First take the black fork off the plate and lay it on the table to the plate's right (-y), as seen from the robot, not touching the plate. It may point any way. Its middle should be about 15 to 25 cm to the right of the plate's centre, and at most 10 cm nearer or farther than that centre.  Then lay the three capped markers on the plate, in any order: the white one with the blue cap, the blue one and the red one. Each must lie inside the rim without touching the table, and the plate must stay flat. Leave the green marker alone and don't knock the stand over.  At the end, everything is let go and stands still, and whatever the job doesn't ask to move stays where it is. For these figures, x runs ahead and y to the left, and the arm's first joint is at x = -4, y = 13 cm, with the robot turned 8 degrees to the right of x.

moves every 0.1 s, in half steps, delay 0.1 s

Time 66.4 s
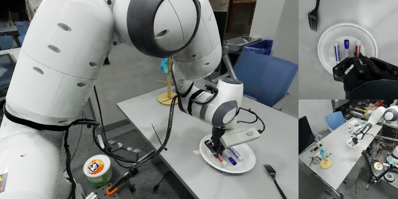C530 R566653381500600500404500473017e497506333

hold
hold
R497496499
R497496499
R497496497
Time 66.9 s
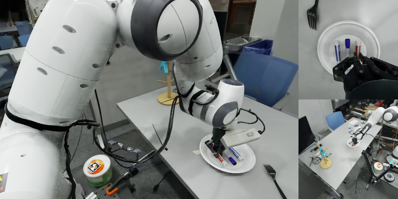C530 R567654382500600500404500473017e497507333

R497496497
R497496497
R497496497
R497496497
R497496497
R497496497
R497496497
R497496497
R497496497
R497498497
R497498497
R497498497
R497500497
R497500497
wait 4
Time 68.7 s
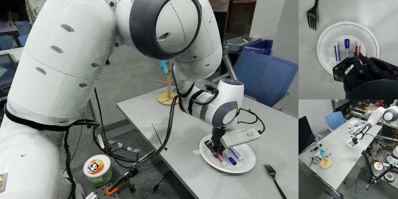C530 R566653382500600500404500473017e497507333

hold
R500500500500500500514
R500500500500500500514
R500500500500500500514
R500500500500500500505
hold
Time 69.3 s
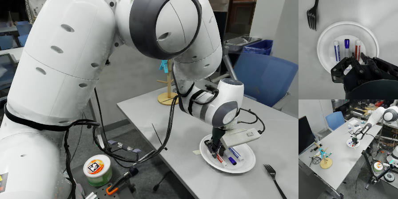C530 R566653382500600500404500473031e497506333

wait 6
R500474500
R500448500
R500410500
R498384501
R495376502501498502540
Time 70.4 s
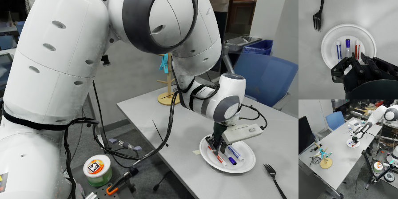C530 R567645382500600499404500474030e493503331

R491382500503498501540
R492422497503498501540
R493460494503498501540
R494492496503498501537
R495506498503498503528
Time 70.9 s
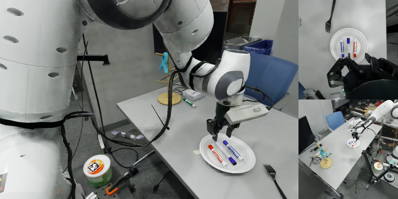C530 R567629382501600499403500474070e486495328

R498510501503498503519
R502506504503498501510
R506504504
R504504505
R504504505
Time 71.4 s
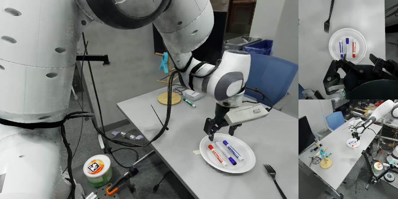C530 R566629381499600500404499473089e486495327

R504504505
R506504504
R506504504
R506504504
R506502504
R506502504
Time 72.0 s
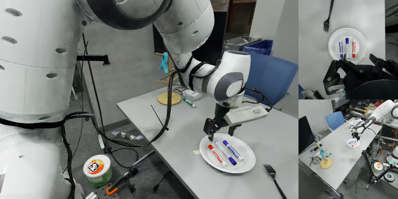C530 R566630382499600500404499473089e486495327

R506500504
R505500502
hold
hold
hold
